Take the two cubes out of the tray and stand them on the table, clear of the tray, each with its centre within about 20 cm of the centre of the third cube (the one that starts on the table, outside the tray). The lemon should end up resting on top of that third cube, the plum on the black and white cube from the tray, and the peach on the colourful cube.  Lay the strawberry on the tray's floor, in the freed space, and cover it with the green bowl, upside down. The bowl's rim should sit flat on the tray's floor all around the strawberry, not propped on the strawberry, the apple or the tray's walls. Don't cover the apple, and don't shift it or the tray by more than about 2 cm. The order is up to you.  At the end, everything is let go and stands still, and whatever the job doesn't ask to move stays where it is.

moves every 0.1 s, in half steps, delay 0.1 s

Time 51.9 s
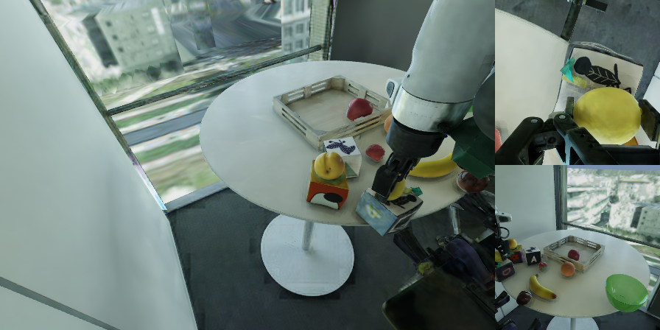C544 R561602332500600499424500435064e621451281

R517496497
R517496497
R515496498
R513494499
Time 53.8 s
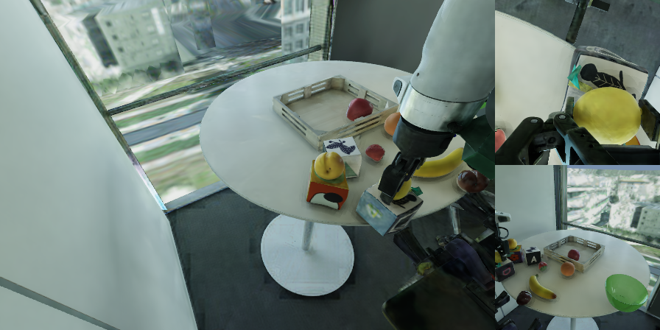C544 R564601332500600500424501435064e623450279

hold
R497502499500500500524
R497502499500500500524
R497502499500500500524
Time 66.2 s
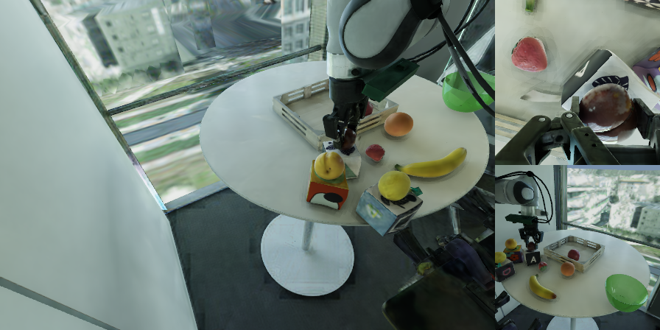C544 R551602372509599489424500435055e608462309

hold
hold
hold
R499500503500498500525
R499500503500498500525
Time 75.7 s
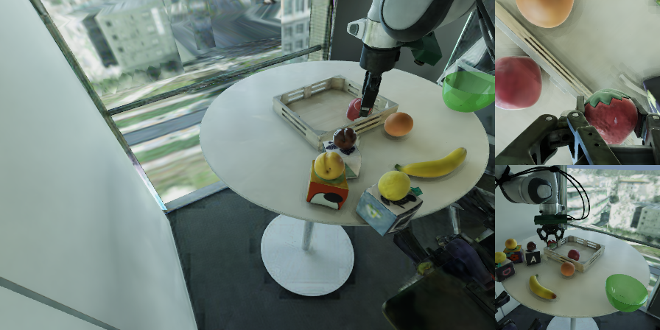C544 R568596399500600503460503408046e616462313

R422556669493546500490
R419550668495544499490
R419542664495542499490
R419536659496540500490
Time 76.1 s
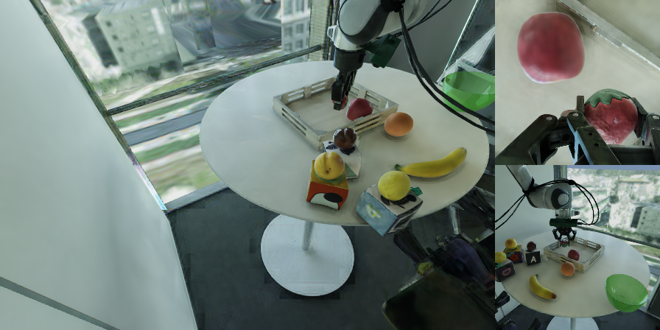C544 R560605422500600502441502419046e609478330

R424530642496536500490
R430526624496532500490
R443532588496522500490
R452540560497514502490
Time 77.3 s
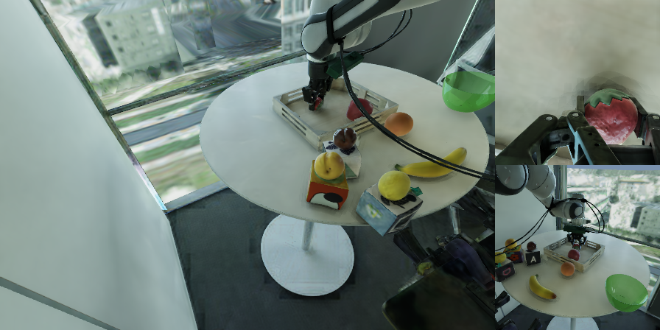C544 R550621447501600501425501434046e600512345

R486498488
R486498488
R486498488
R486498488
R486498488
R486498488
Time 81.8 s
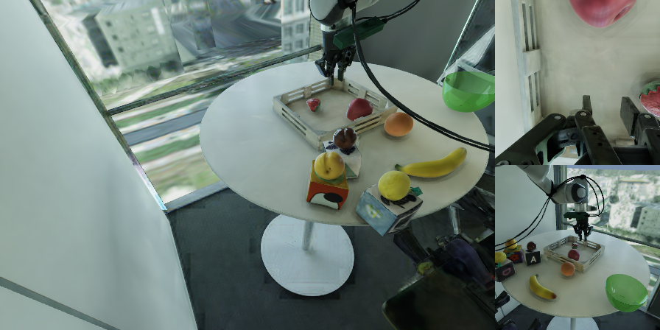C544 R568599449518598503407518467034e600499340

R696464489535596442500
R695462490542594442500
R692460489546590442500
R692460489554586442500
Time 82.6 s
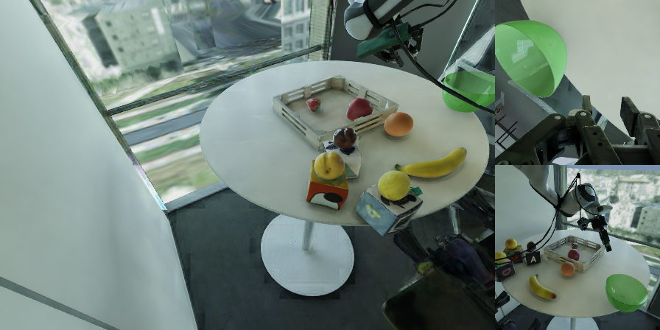C544 R625590450567574502442552563034e596498337

R662472505571558443500
R641474508565546449500
R623474510558538453500
R593488511549526461500
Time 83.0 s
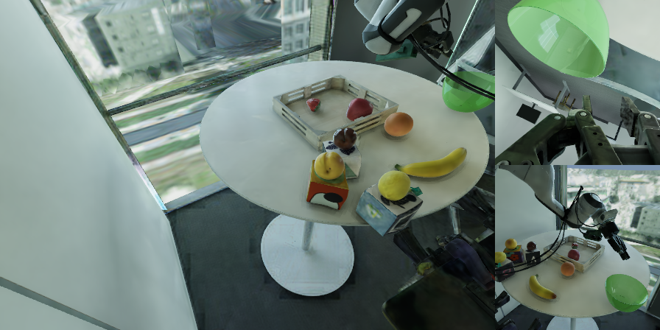C544 R650586450583556498477537590034e594504339

R573500512540520466500
R543512514527510475500
R522518517516504481500
R509512518511498487500
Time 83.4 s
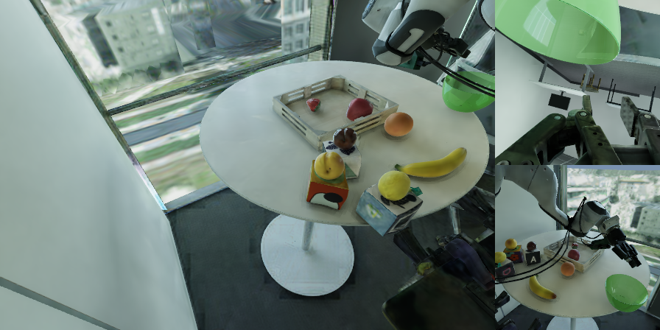C544 R661588449589546496492523597034e593510340

R502504520507496489500
R503496517506496491500
R503490517506496491500
R505490516505496492500
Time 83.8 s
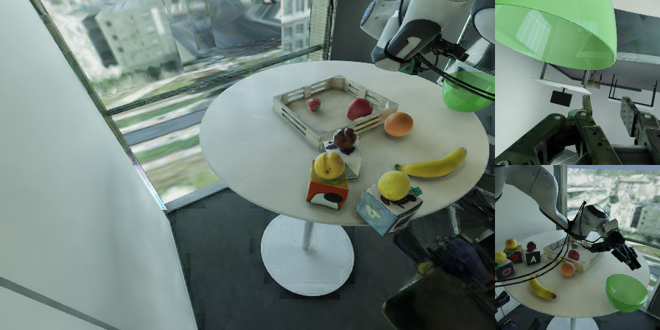C544 R661590449589545497493521598034e593512341

R504492514505498492500
R502494511503498493500
R502498508
R503500505
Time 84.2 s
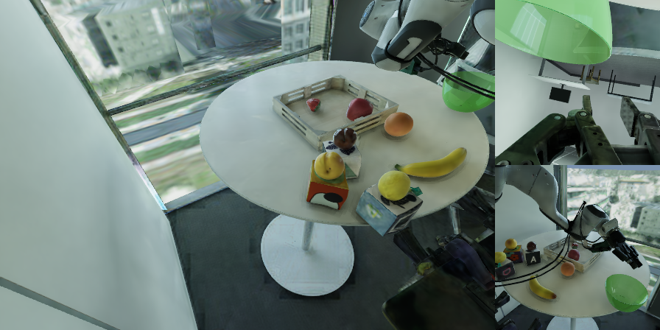C544 R661588451591542499492519598034e593513341

hold
hold
hold
hold
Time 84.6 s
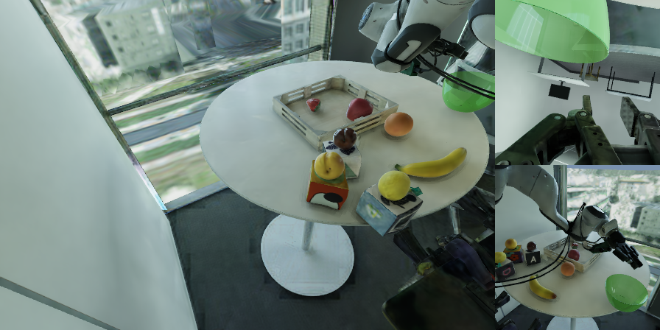C544 R661589451591541499492519598034e593514341

hold
hold
R498500497
R498502497
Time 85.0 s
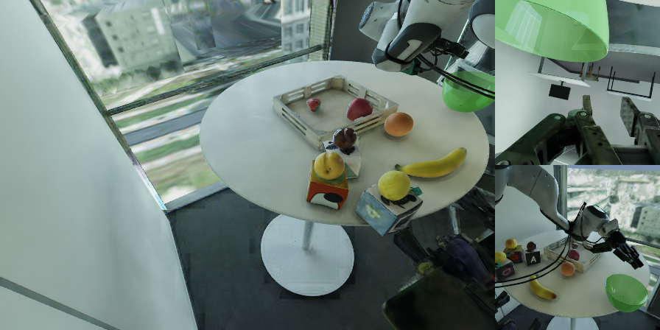C544 R662588452591541499492519598034e593514342

R498502497
R505518492
R514536489
R521552488
R523562488
R521562492
R517558497
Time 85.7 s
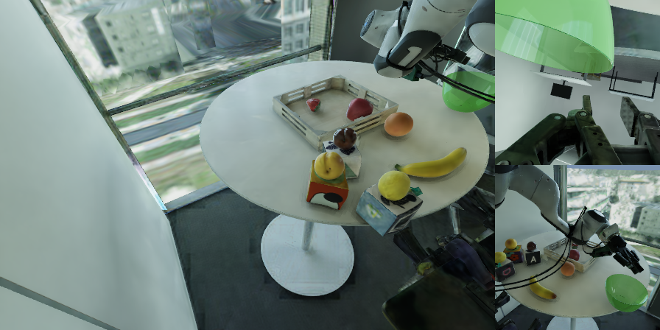C544 R664594450592540498493520598034e593516342

R512548500
R507540503
R503532505
R501528506
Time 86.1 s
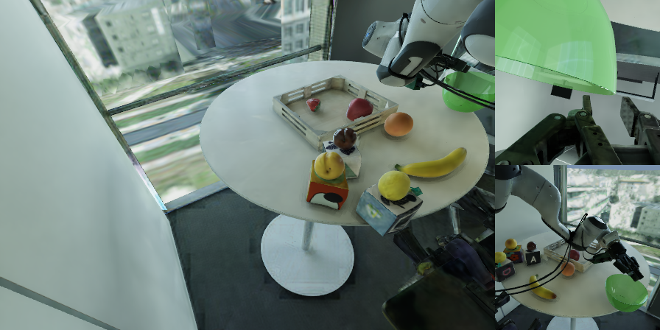C544 R667599449592540498493521598034e594519343

R500522507
R499518505
R497514507
R497514507
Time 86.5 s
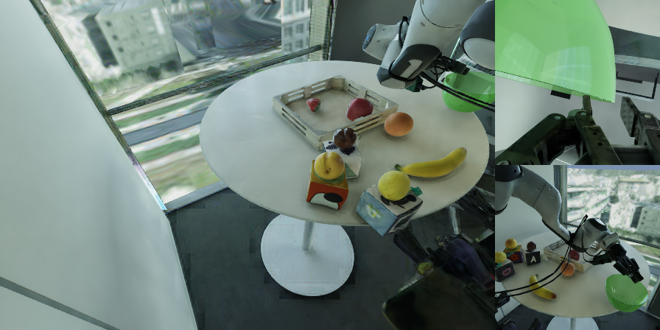C544 R667601449592539498493521598034e594520344

R497512507503498505465
R499514505503498505465
R498512504502500503467
R500508500502500503477
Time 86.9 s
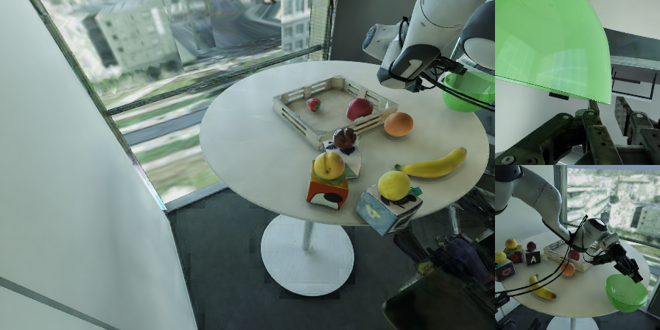C544 R667602450591540499492520598019e595520344

R499504498501500502486
R497502499501500502495
hold
hold
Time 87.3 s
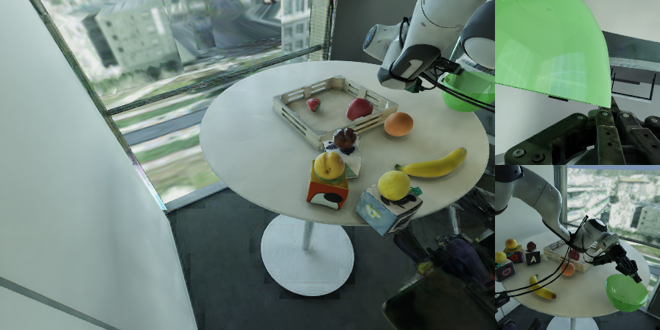C544 R667602450591541499492519598003e595520344

hold
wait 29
R502478499
R502456499
R490424499487494498497
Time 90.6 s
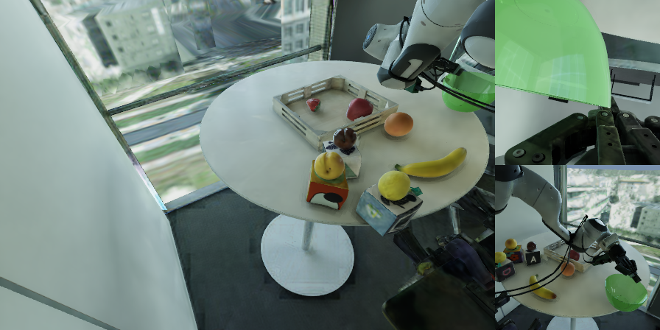C544 R667602449591542499492519598003e594519343

R477392500477488497497
R451398497452474494497
R433414489432464492497
R412440483410452487497
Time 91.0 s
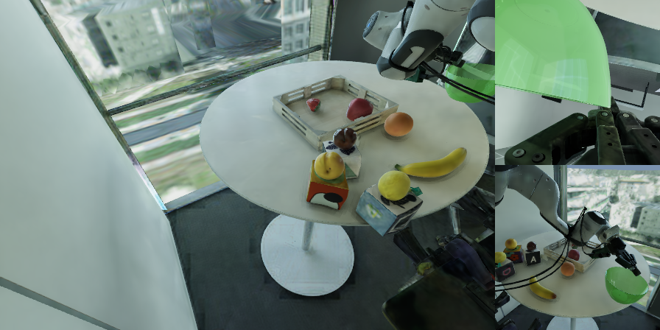C544 R663594449590543500486531594003e593514341

R399464479396446486497
R392474479389442483497
R391474482385440481497
R393468485384438479497
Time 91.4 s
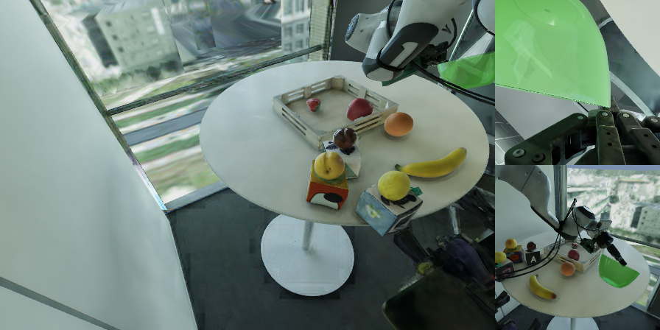C544 R647593446591540504466571562003e588509337

R394466487383438477497
R395464489384438474497
R395462489386438473497
R394462491388438470497
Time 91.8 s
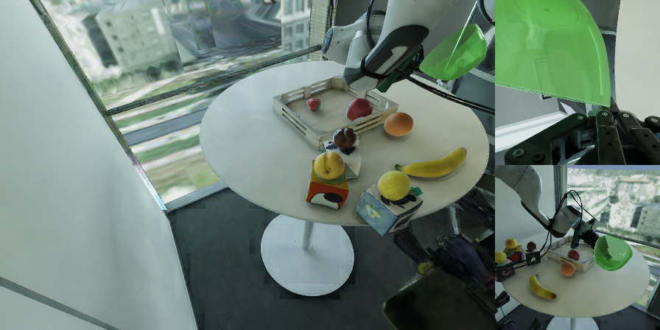C544 R629594442592537510463593499003e584506333

R394462491389438467497
R393462493389438464497
R393464493390438461497
R391464494392440458497
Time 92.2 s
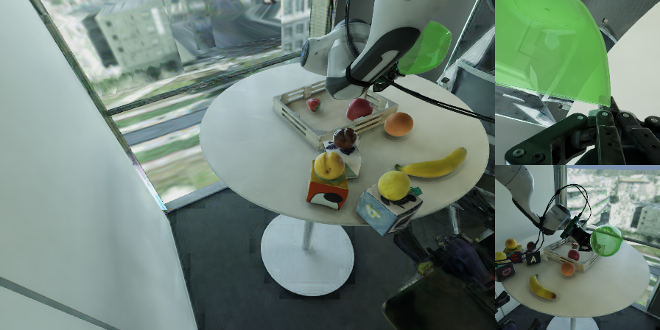C544 R611594439592535520484577439003e581504329

R389462497394440456497
R385462499397440453497
R383460503399440449497
R382460506402440447497
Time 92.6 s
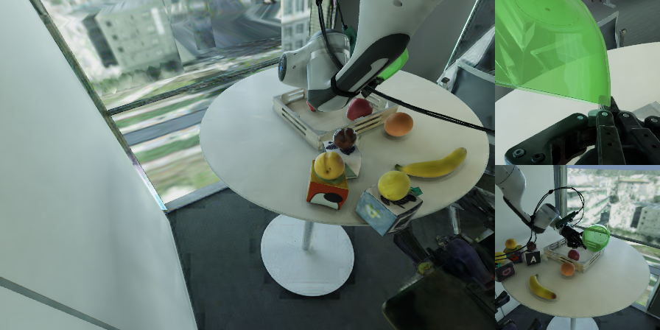C544 R593595434590533530520531407003e578504326

R383462508406442445497
R392464511414446447497
R399466514424450448497
R415470518437458454498
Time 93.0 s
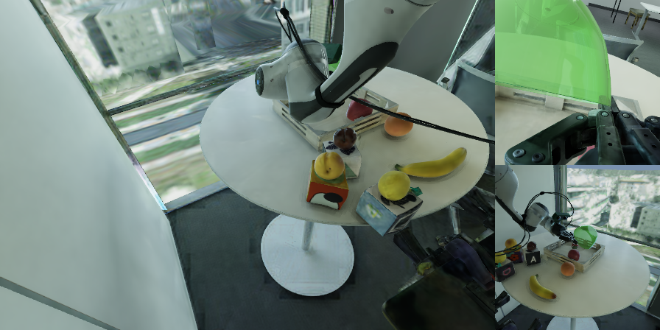C544 R575594430586531541549476416002e574504323

R426472521448464457498
R448490527465474465498
R464508529479480473498
R480514533493488481497
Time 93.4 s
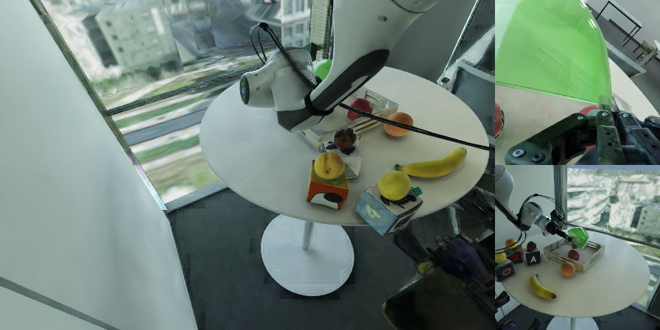C544 R564595428582531547556445438002e572506321

R490514534501494486498
R494508536505496490498
R494504536508498490498
R494500536508498493497
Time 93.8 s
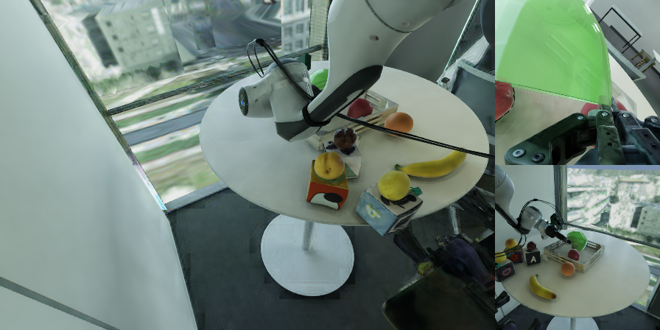C544 R563600428582530548556440442003e571510321

R496504535508498493497
R497500534508498493497
R499498533506498494497
R501494532506498494497
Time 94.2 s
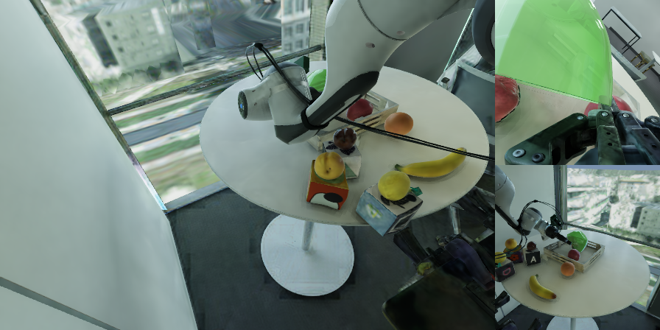C544 R563602428582529549555440442002e571512322

R501490532507498496497
R501490532507498496498
R501490532507498496497
R500490531507498496498
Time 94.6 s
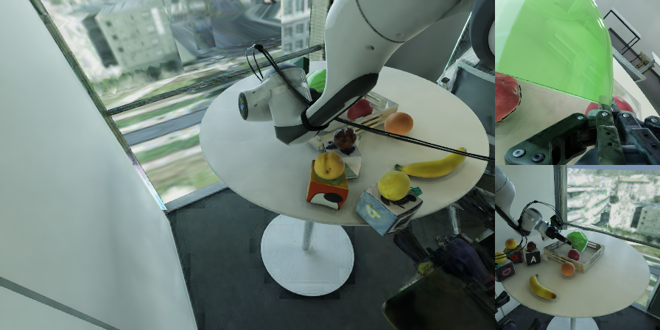C544 R563602429582528549555440442002e571513322

R496488524505500497497
R492488514
R491486505
R490488499
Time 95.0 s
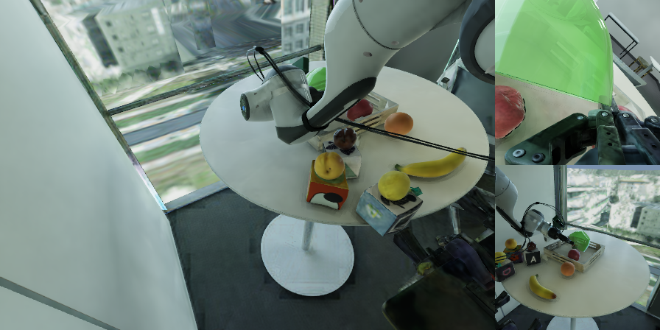C544 R563602433583526550554440441002e571516324

R495492496
R500496496
R502498496
R503498498
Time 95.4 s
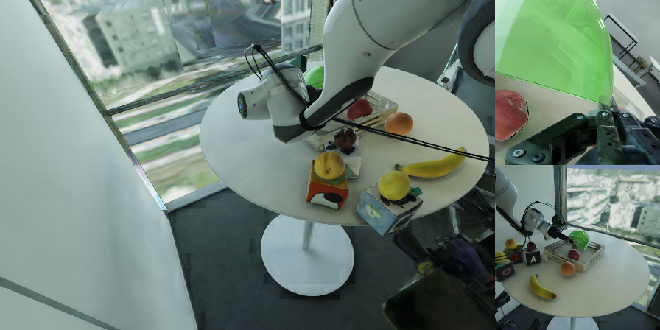C544 R562601433583526550554440441002e571517324

R503498498
R502500496500500500520
R502500496500500500519
R502500496500500500518
R502500496500500500509
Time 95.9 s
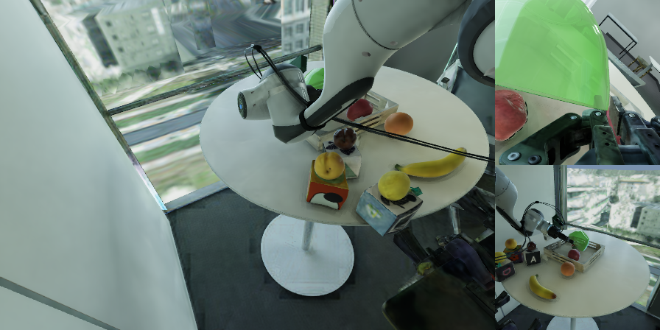C544 R562601433583526550554440441016e571517324

hold
hold
hold
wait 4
R499508498498494508500
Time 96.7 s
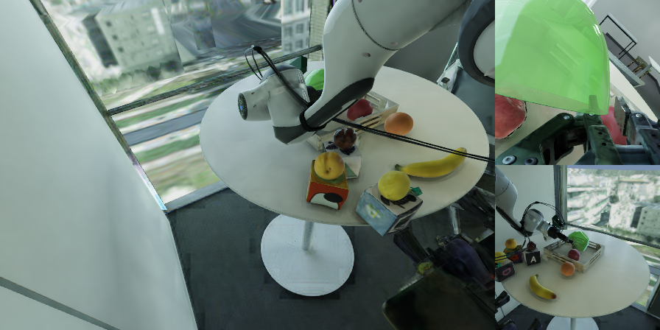C544 R563601432583525550554440441022e571516323

R497520499494490518500
R496534498492484529500
R497540495488482535500
R496542493484482540500
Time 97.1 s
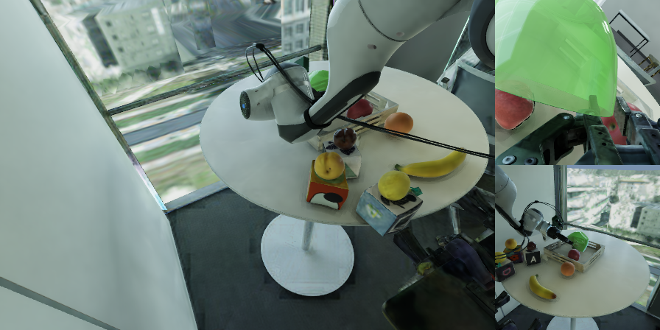C544 R561604432578532553561443445022e572512323

R494542490483480541500
R486536488482480544500
R477530486482480544500
R470524485482480544500
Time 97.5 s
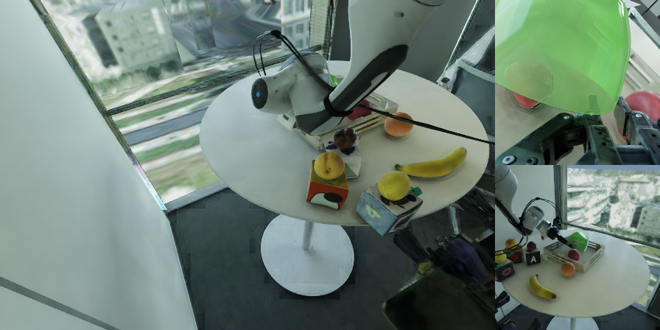C544 R560610432566549557575451456022e577502324

R466520486484480543500
R465518488484480543500
R465518488484480543500
R473522490484480543500
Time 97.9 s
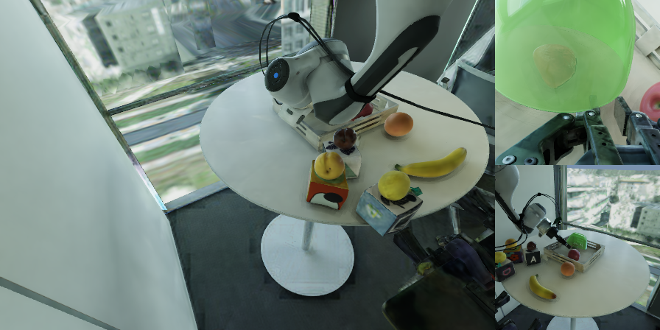C544 R554613430548565558588464468022e583493325

R480522494485480542500
R490524495485480542500
R493526497484482540500
R496520493487486533500
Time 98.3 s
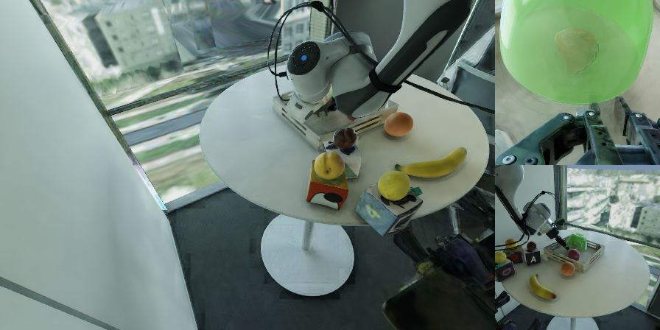C544 R551617429528577557596480480022e589489327

R494512490491490524500
R489504486495494515500
R484498482497496511500
R484494482500498507500
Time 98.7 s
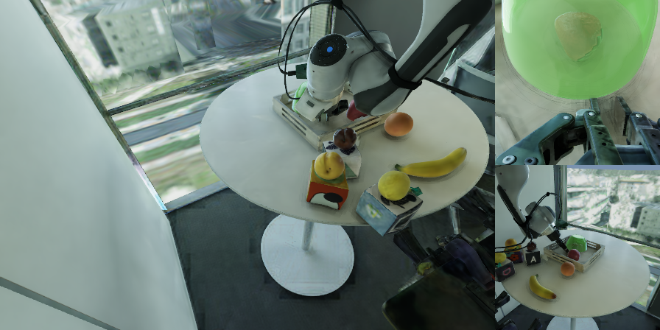C544 R552620427517582554598489486022e594487329

R487494482501500506500
R492494491
R493494497
R493494504
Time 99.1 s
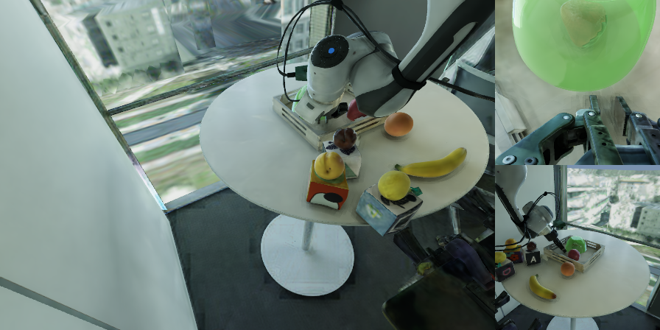C544 R550620423516583554599490486022e594486328

R496496509
R496496509
R496496509
R496496509
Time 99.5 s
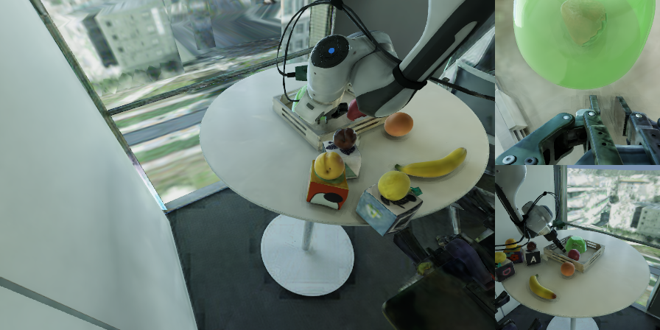C544 R550619423515583554599491486022e594485327

R498498508
R499500510
R501500509
R500500507
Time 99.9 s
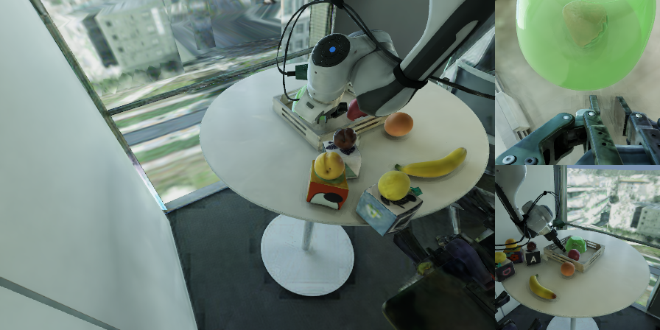C544 R550619423515583554599492486022e594485327

R499502505
R498502504
R498502504
R498502504
R498504501
R498504501
R500504500
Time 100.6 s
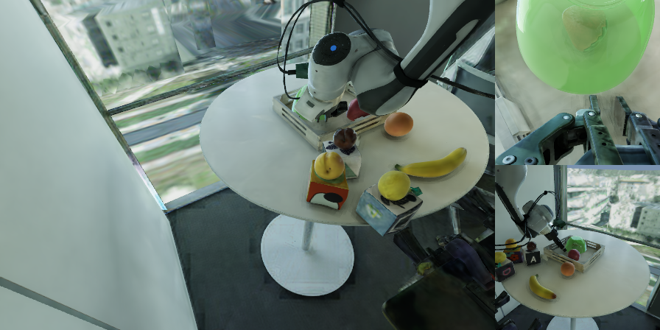C544 R550619424514583554599492486022e594485328

R500504500
R500504500
R498504501
R498504501
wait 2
R497480495
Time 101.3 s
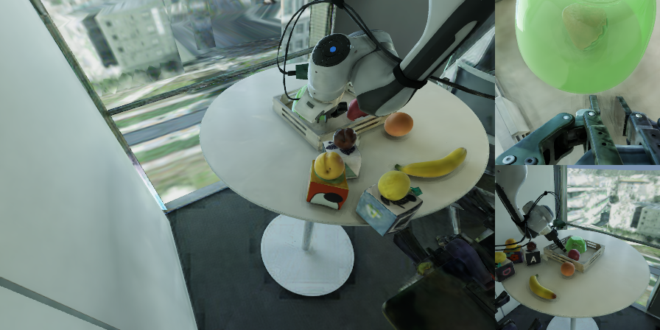C544 R550619424514583554599492486022e594485328

R497460490
R496436481
R495414473
R501396462497500499540
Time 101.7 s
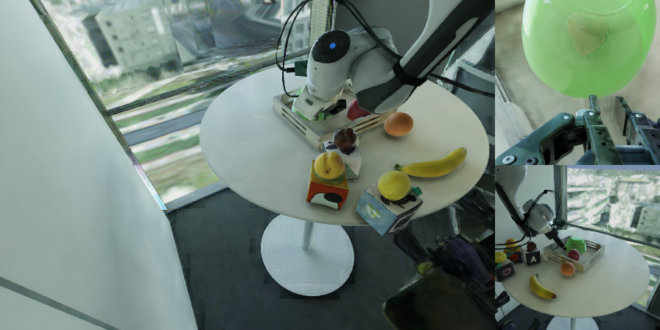C544 R548616425513582555599493487022e595484327

R506388452495502496540
R513384448495502496540
R516384446492504495540
R522402447492504495540
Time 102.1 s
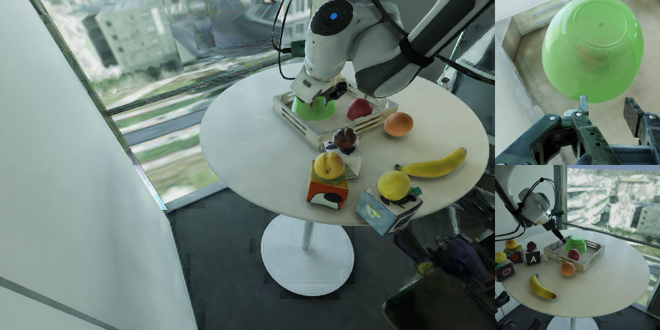C544 R545601424512581557599494488045e598476322

R524420451492504495538
R525450457492502495530
R526474461492502495521
R524490467492502495513
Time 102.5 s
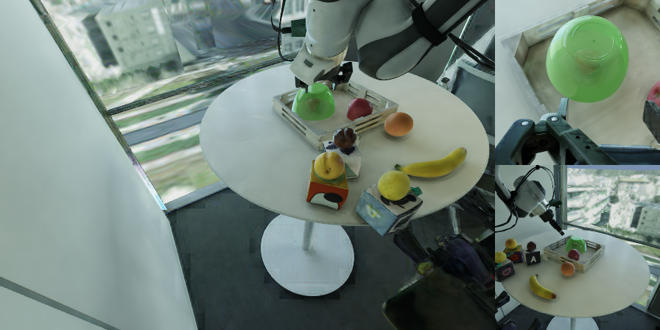C544 R545590421512581557599494487079e602470316

R521496469492504495500
R520496471493504497500
R517494474493504497500
R514492477495502499500
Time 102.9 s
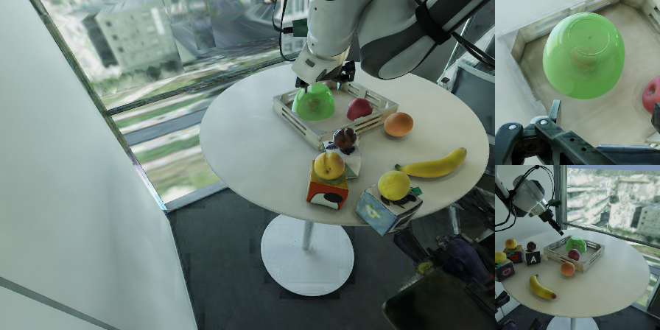C544 R546590420513582556599493487088e602469316

R511492484
R508494490
R504498495
hold
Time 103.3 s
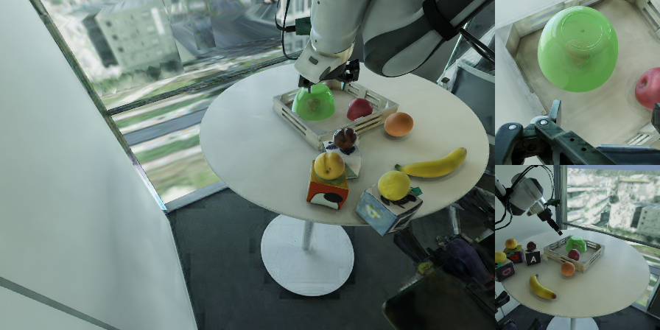C544 R548589417514583554599492487088e604467314

R497504502
R496504505
R496502505
R496502505
R496502505
R496502505
R496502505
R496502505
R496502505
R496502505
R496502505
R498504504
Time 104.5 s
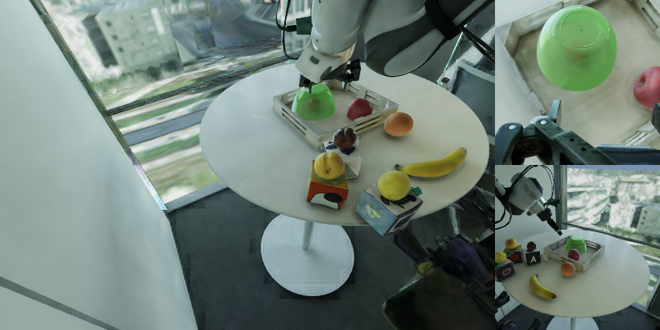C544 R548589417514583554599492486088e604467314

R498504504
R498504501
hold
hold
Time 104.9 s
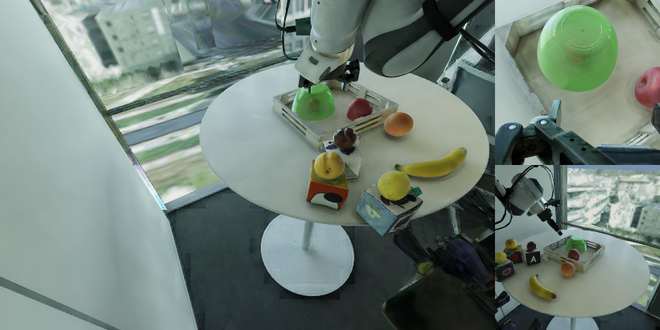C544 R548589417514583554599492486088e604467314

hold
hold
hold
hold
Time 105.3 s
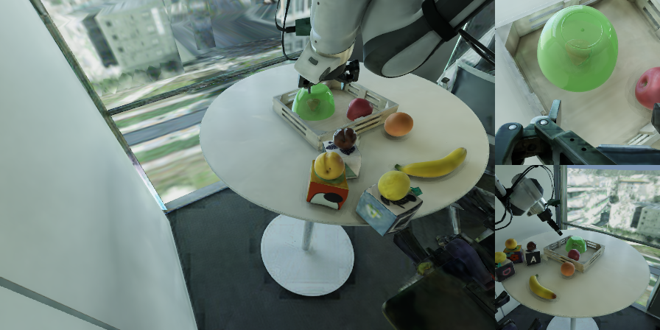C544 R548589417514583554599492486088e604467314

hold
hold
hold
hold
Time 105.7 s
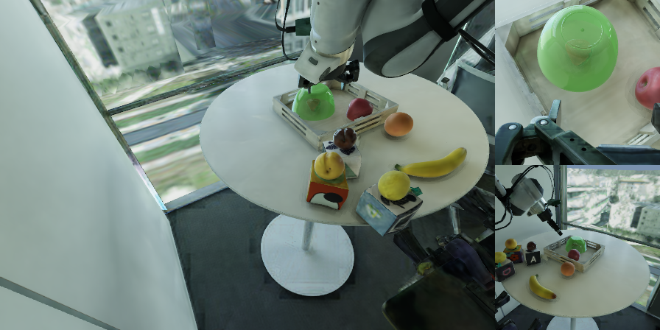C544 R548589417514583554599492486088e604467314

hold
hold
hold
hold
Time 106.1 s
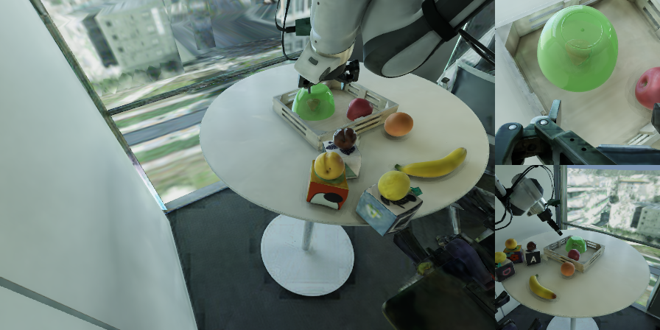C544 R548589417514583554599492486088e604467314

done
